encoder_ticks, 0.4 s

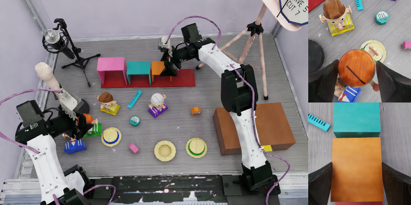R joints 20 141 120 -35 -54 -53, 494 1 91, 4 87 -48, 100 -2 5, 70. L joints 31 48 41 -55 56 58, 210 284 171, 64 -57 -51, -67 -74 0, 56. Camera -167 13 957, 49 3 -87, -2 -100 -4
2274,3648,3415,1653,1437,1450,70,2400,2595,2513,1422,2689,2710,56

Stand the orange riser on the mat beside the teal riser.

2273,3651,3421,1651,1435,1449,29,2400,2595,2513,1422,2689,2710,15
